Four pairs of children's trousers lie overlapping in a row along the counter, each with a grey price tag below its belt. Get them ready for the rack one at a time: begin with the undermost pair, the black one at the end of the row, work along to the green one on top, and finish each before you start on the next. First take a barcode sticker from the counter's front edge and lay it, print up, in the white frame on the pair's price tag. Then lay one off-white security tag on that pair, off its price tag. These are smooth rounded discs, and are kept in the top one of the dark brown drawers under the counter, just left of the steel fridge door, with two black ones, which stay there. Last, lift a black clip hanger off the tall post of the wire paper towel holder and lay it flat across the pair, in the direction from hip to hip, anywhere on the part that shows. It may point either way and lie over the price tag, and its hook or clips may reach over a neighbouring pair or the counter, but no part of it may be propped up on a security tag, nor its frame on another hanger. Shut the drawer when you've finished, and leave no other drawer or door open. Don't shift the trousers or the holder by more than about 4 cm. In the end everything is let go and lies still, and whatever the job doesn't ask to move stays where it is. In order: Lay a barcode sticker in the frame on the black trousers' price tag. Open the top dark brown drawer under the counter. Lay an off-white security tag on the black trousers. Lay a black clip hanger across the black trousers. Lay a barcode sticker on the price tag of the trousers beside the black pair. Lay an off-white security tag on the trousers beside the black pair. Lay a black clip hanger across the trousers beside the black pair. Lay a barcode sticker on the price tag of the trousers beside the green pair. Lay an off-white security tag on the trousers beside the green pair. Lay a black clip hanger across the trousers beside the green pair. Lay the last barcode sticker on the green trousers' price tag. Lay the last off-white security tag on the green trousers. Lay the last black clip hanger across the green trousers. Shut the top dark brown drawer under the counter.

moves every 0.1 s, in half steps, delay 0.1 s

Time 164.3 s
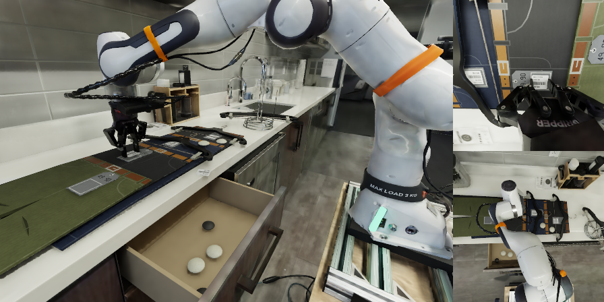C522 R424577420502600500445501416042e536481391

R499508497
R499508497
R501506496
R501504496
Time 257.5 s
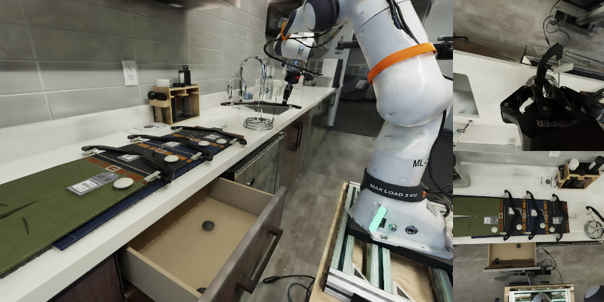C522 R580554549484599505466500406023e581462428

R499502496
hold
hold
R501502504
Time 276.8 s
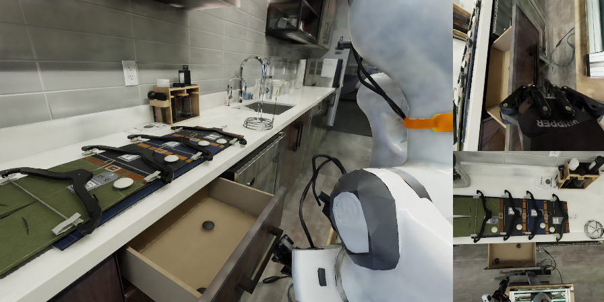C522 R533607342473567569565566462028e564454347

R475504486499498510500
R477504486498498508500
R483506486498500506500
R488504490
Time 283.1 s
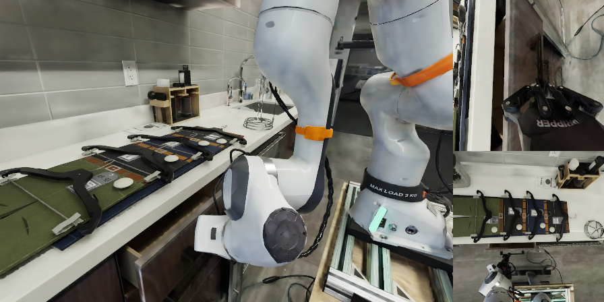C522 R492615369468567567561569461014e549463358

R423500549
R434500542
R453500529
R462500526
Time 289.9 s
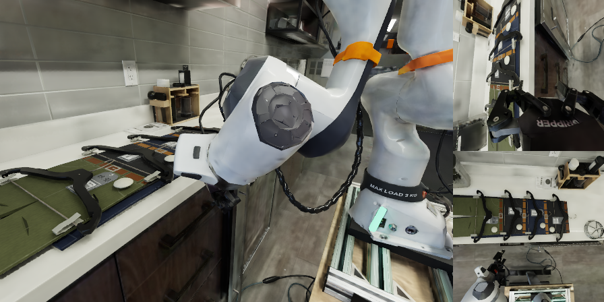C522 R488574366469566568563568462088e577443365

done
